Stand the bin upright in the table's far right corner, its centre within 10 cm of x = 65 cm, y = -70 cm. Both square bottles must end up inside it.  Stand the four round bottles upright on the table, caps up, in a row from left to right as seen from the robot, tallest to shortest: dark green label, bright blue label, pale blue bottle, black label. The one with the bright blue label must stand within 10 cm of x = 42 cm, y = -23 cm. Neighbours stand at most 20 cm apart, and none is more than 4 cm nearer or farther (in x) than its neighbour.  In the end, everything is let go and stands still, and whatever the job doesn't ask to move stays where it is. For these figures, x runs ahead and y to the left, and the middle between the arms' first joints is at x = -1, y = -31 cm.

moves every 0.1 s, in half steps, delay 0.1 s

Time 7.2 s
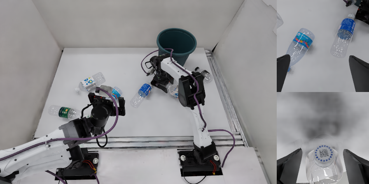C559 R549709386523597509557479579066 L472658338522526594598492480094

R500500500500500500460
R500500500500500500460
R500500500500500500471
R498470499500500500472
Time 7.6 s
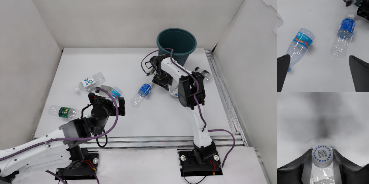C559 R549709386523597509557479579029 L472658338522526594598492480094

R494440499502500501472
R468402492514494504490
R442374483525490506490
R431352471535486512490
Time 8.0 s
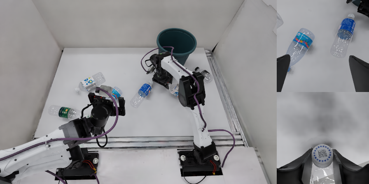C559 R548705387523597511557478579029 L472658338522526594598492480094

R439372474530488512490
R442368476536490518490
R466368491538494521490
R483358497542496528490
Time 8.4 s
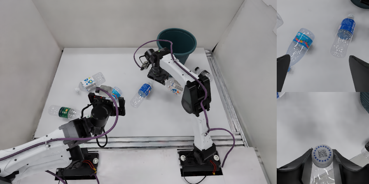C559 R539687383516595526551470580029 L472658338522526594598492480094

R496336507548494532490
R503320514552492537490
R514322516551490536490
R522330518549488535490
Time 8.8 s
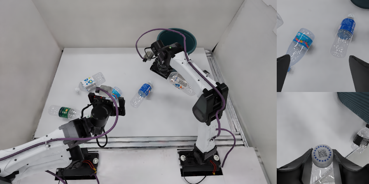C559 R540665382504589545554460574029 L472658338522526594598492480094

R523336519548486532490
R518332520551484531490
R509322520557482530490
R497356517548484525490
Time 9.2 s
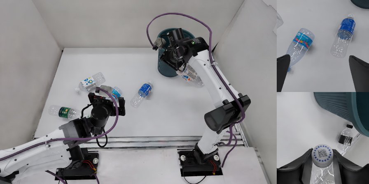C559 R547645384493579561557453568029 L472658338522526594598492480094

R495350516551482524490
R491346518554480524490
R491328525560480525490
R490352520552484523490
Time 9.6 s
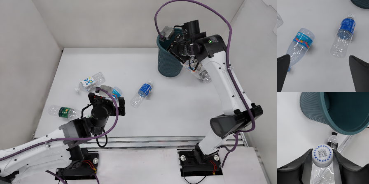C559 R550630385485567573558446562029 L472658338522526594598492480094

R480346521556480523490
R475344525558478524490
R465340545563474527490
R468360537555478525490
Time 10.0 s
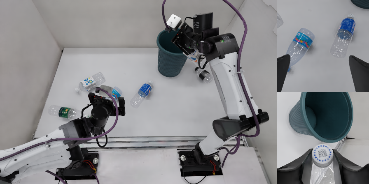C559 R550614389475549583559440554029 L472658338522526594598492480094

R460362546557476526490
R452392559550474526490
R446406577550472529490
R445426586546472528490
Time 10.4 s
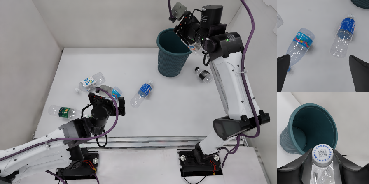C559 R547604396464531588561436547029 L472658338522526594598492480094

R452442567535476524490
R457464551527478521490
R464472536520482522490
R468478529518484520490
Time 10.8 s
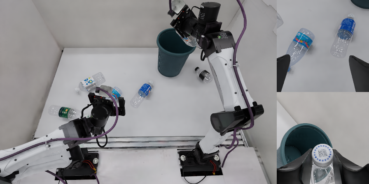C559 R543604406456522587561437547029 L472658338522526594598492480094

R472478527516484519490
R473480525515486518490
R475478525514486516490
R476478520514488516490
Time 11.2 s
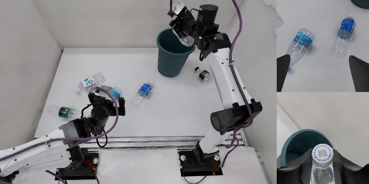C559 R541607408453519586563439548029 L472658338522526594598492480094

R477478519512488515490
R478480517512490515490
R480478518513490513490
R481476512512490512490
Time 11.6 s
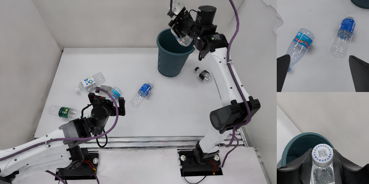C559 R540609411451518585564441549029 L472658338522526594598492480094

R483472508513490510490
R484470507513492510490
R485468505513492510490
R486468503511492509490
